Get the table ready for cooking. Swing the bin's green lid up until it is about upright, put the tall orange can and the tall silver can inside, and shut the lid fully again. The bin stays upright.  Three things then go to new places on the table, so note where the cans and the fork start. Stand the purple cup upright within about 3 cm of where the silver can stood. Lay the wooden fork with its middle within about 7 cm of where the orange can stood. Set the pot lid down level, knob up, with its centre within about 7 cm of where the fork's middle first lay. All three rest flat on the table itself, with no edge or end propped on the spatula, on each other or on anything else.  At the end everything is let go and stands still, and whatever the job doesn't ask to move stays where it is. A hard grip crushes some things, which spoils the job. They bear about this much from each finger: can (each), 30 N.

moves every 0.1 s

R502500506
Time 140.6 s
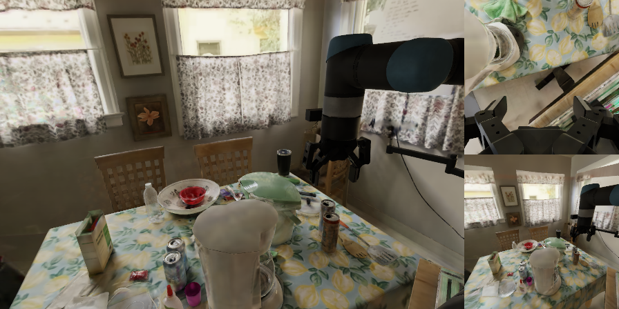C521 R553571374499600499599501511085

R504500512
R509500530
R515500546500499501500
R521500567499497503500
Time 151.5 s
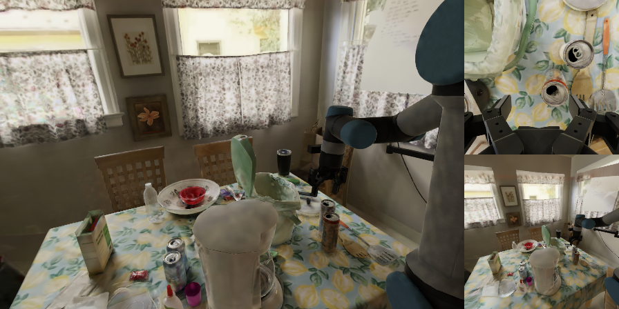C521 R575618435492600498596508526074

R526555486503500490500
R517543490502500493500
R510528493501500496500
R505517495
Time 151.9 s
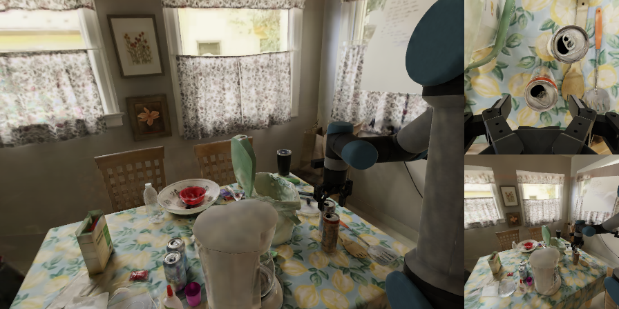C521 R579629433499600501596500527074

R503510496
R501505497
R501503497
R500502497
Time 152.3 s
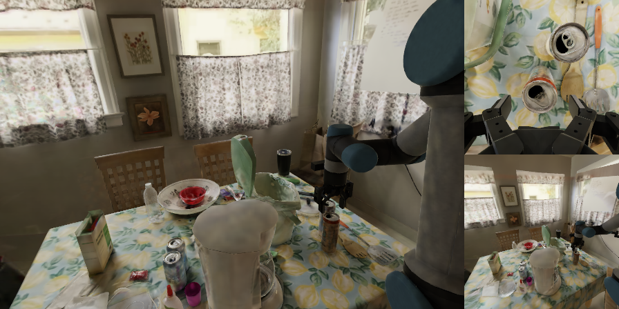C521 R580631433500600501596500526074

R500502497
R500501498
hold
hold
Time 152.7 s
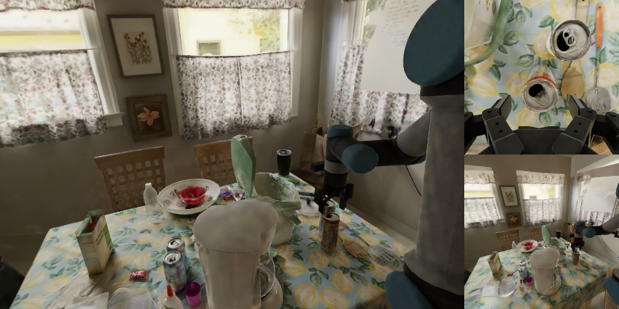C521 R580631432500600500596500526074

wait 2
R501505500
R501510499
R501518499
R501525500
R501525500
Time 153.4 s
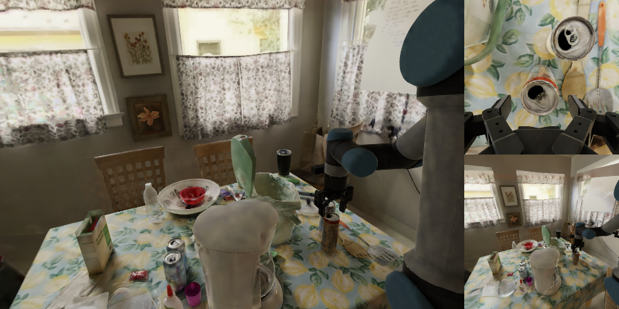C521 R580635432500600500596500527074

R501523500
R501519500
R501516500
R500511500
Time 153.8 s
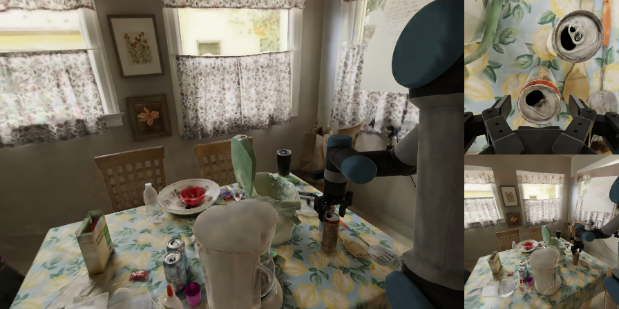C521 R580639432500600500596500527074

R500508501
R500505501
R500503501
hold
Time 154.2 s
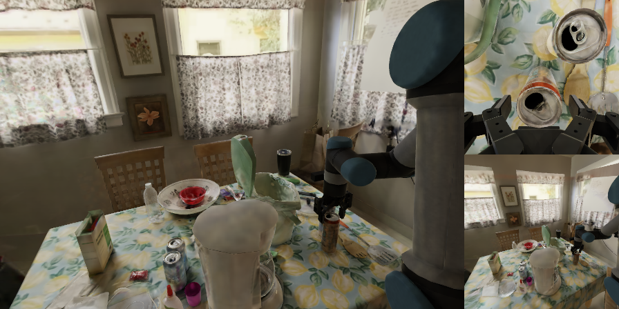C521 R580641432500600500596500527074

hold
hold
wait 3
R500499500500500500480
R500499500500500500480
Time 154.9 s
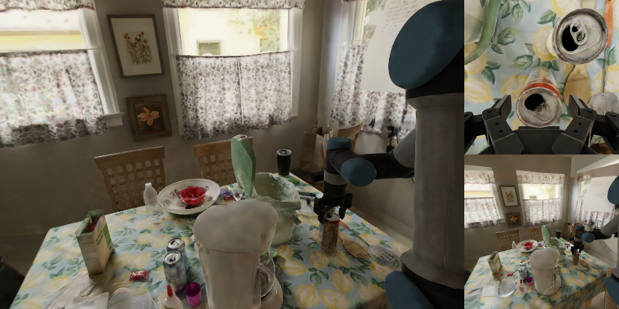C521 R580641432500600500596500527074

R500499500500500500480
hold
R500499500500500500491
hold
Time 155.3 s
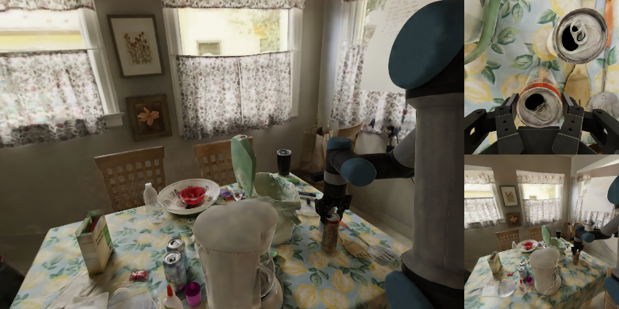C521 R580641432500600500596500527054

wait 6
R500494500
R500488500
R500471501
R500456501
R498435502
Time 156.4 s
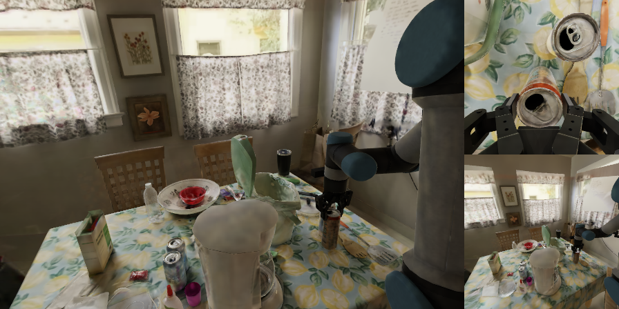C521 R580635432500600500596500527054

R497418503
R492405506500492500500
R488397508500485500500
R479395514500472500500
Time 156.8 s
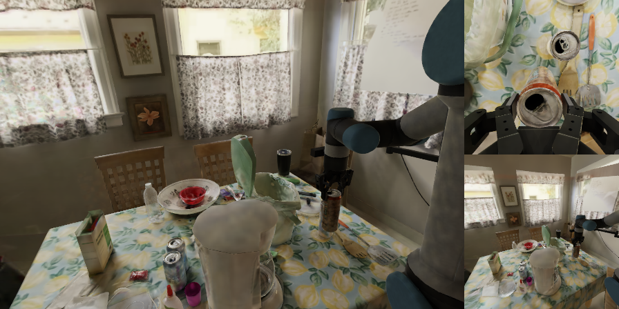C521 R579614433500600500595500531054

R471395518500462500500
R458402525500452500500
R447410530500446500500
R432429536500445500500
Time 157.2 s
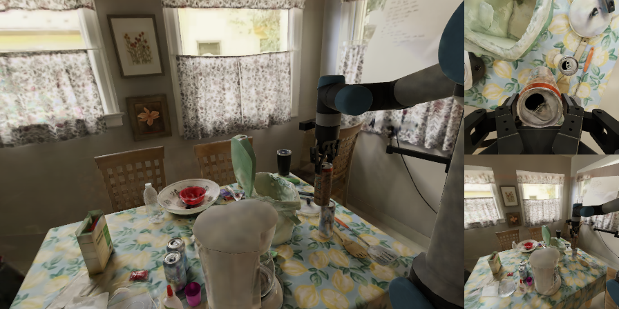C521 R570590439500600500578500563054

R420446540500445500500
R415468540500454500500
R413485538500463500500
R422497533500475500500
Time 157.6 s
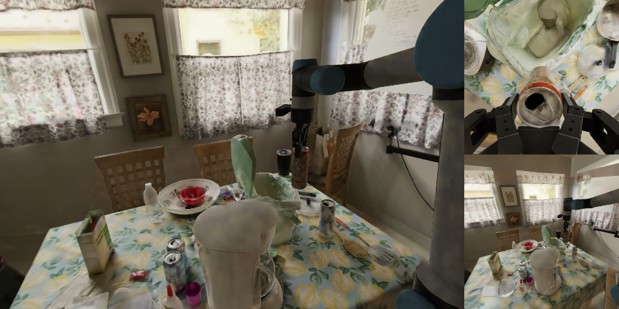C521 R551580449500600501547500588054

R431504528499485500500
R447505521499492500500
R460505515499496500500
R474504510
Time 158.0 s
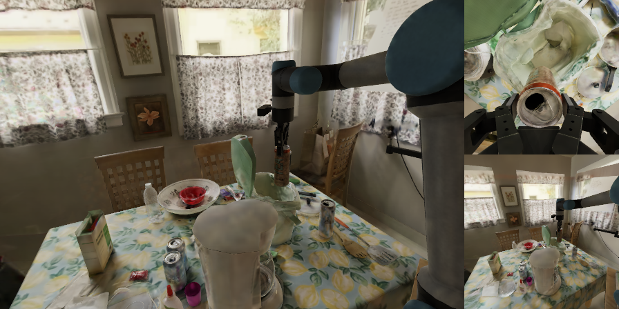C521 R538580455500600500539500592054

R484504506
R491503503
R495503501
R497503501
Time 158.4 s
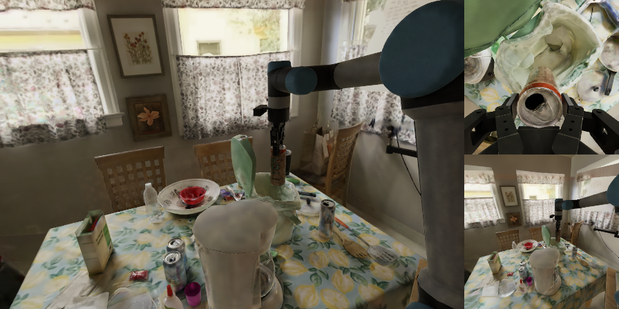C521 R535580456500600500538500592054

R498503500
R499503500
R499502500
hold
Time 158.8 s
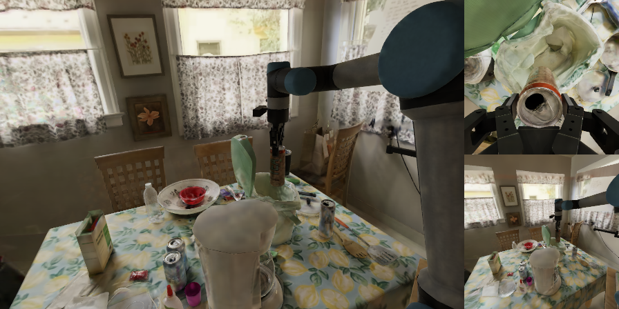C521 R535581456500600500538500592054

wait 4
R501507500
R501515500
R501536500
R501556500
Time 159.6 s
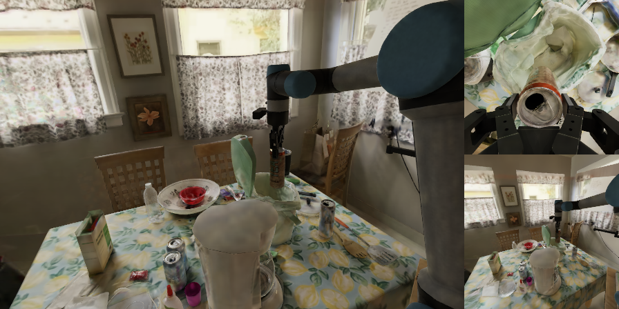C521 R535584456500600500538500592054

R501576500
R501591499
R501598499
R501602499
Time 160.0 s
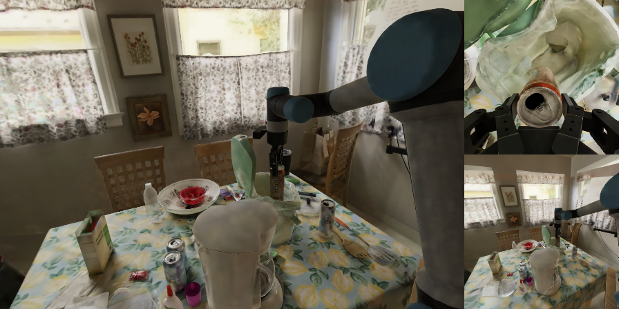C521 R534604457500600500538500592054

R501593498
R502584498
R502566498
R502552498
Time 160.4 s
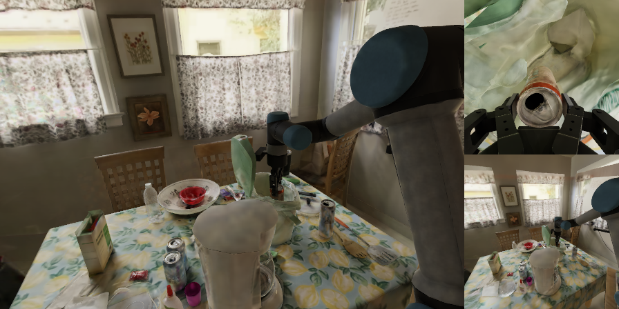C521 R534624457500600500538500592054

R501540498
R501532498
R501526498
R501522499
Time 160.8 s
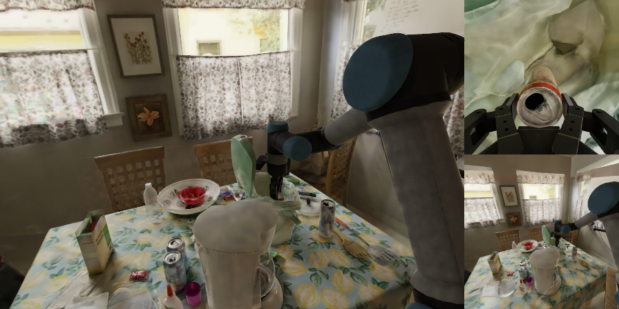C521 R535632457500600500538500592054

R501516499500500500507
R501512499500500500507
R501508498500500500507
R501505498500500500507
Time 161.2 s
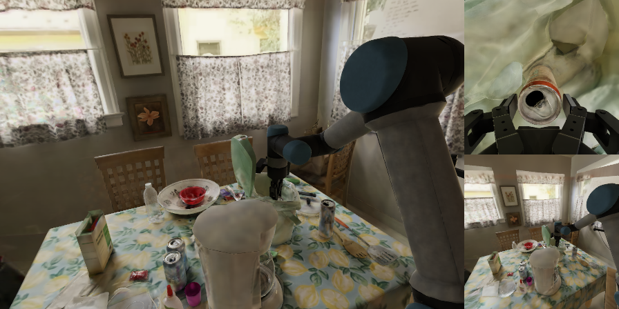C521 R534634457500600500538500592060

R501504498
R501503498
R501503499
R501502499
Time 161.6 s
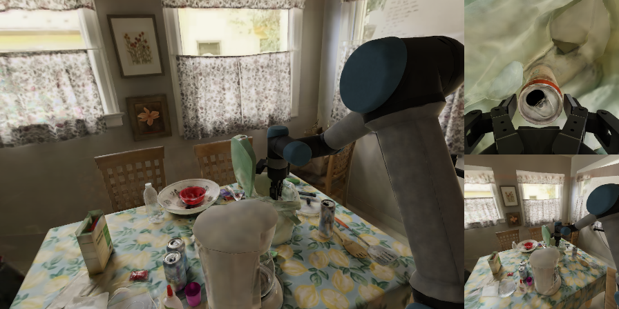C521 R535635456500600500538500592061

hold
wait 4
R500492501
R500485501
R500466501
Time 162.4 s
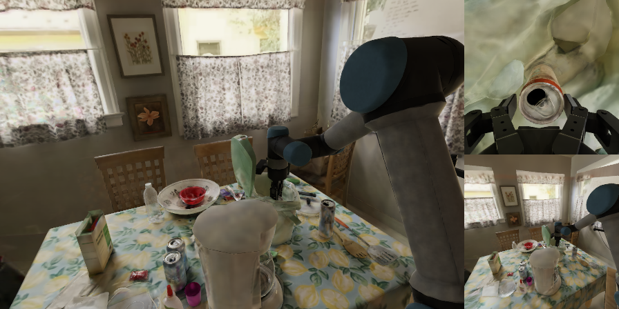C521 R535635456500600500538500592061

R500449501
R500439502
R500434502
R504443501
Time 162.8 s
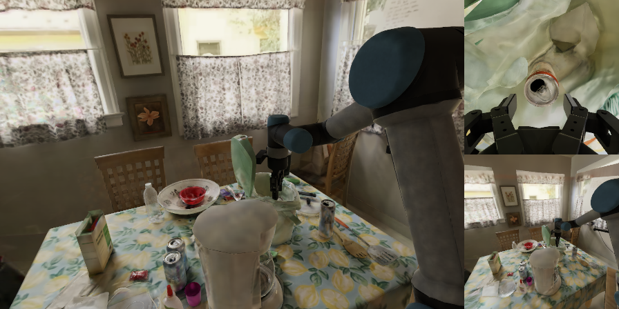C521 R535623456500600499538501592061

R508454501501501500500
R526466500501507500513
R543476499501513500513
R568483498501526500513
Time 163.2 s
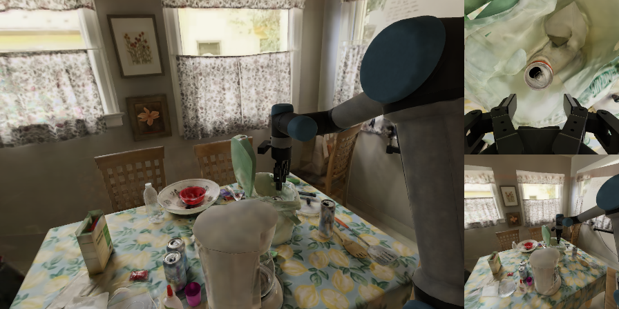C521 R540615456500600499543501590065

R589488496501537500513
R600498495501547500500
R606507495501553500500
R600523496501554500500
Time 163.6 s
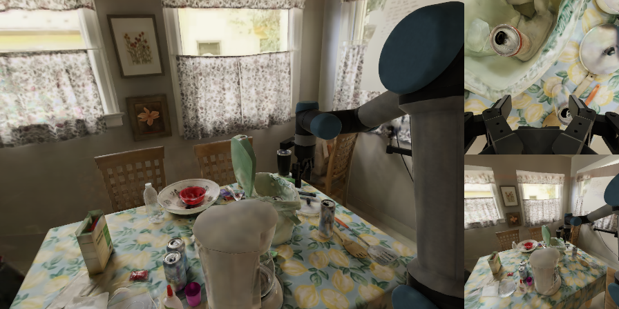C521 R563615455500600500571500570073

R593537497500552500500
R572546498500543500500
R553552499500535500500
R533545499500524500500
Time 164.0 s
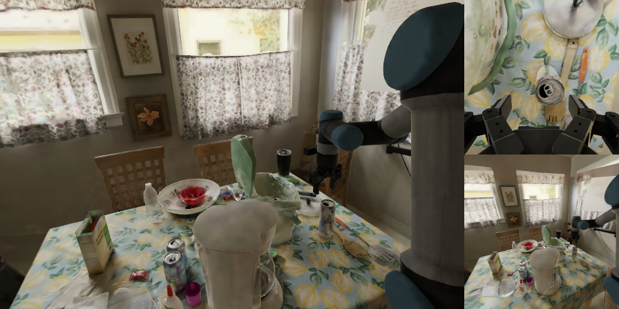C521 R581625454500600500592500539073

R519538499500516500500
R509525499500509500500
R504515499500505500500
R502508500
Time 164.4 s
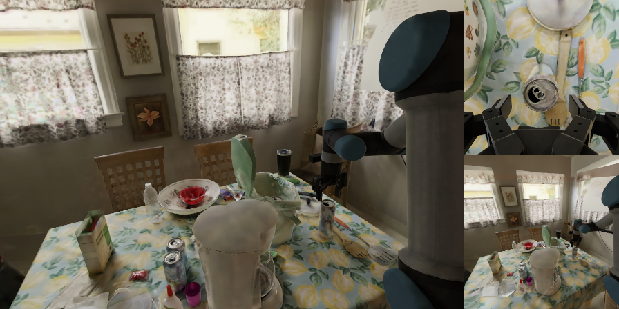C521 R585632454500600500596500530073

R501504500
R500502500
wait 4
R501504500
R501508500
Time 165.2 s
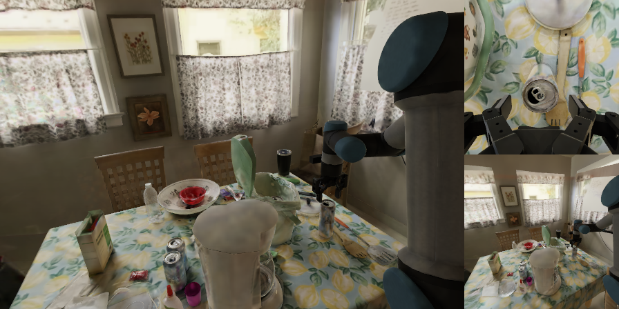C521 R585633454500600500596500529073

R501515500
R501520500
R501520500
R501519500
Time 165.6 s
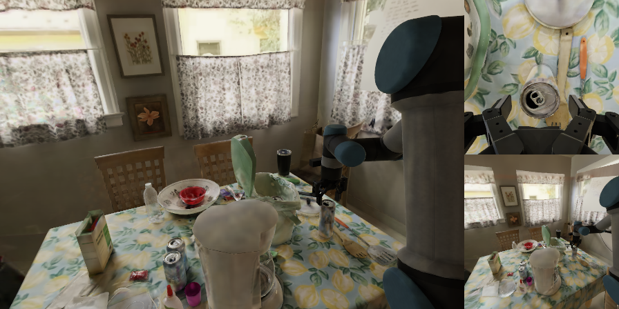C521 R585637453500600500596500528073

R501516500
R501514500
R501509500
R500506500
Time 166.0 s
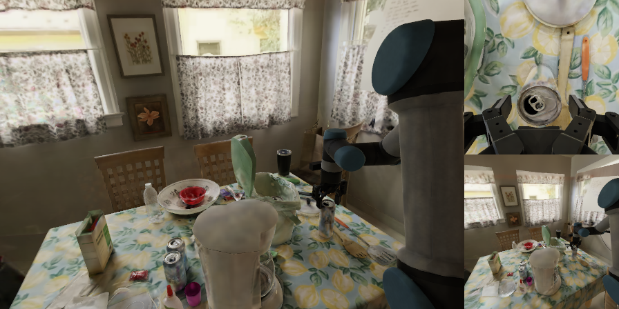C521 R585640453500600500596500528073

R500503500
hold
hold
hold
hold
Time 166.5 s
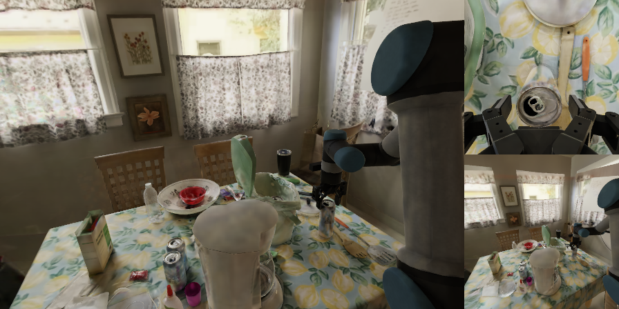C521 R585641453500600500596500529073

R500500500500500499480
R500500500500500499480
R500500500500500499480
hold
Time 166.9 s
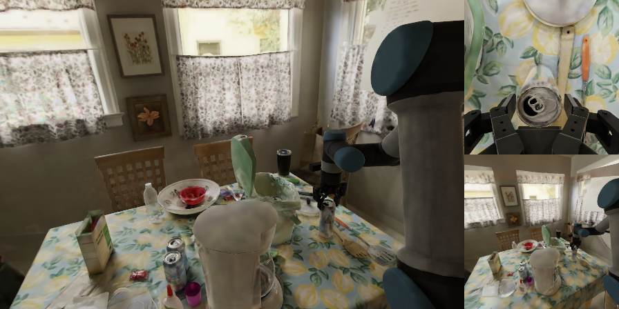C521 R585641453500600500596500529058

R500500500501500500492
hold
hold
hold
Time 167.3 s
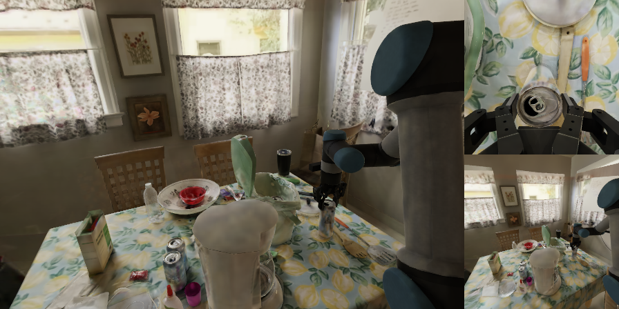C521 R585641454501600500596499529054

hold
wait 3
R500493500
R500486500
R500467500
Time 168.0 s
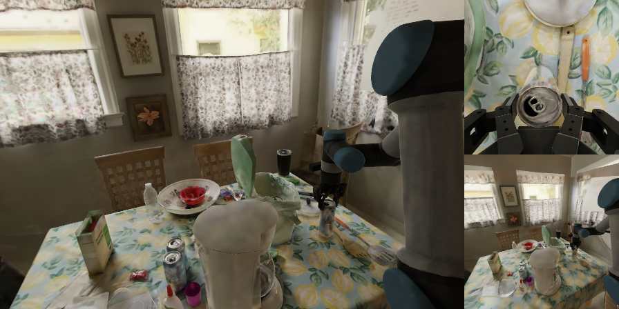C521 R585640453500600500596500529054

R500450501
R496427504
R493409506
R484398512
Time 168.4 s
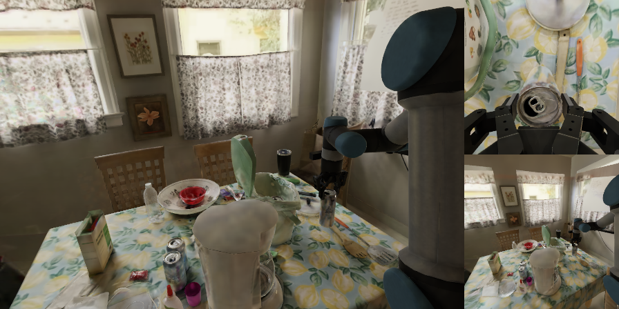C521 R584626454500600500596500529054

R476392516500501500500
R466391521
R458392525
R444400527
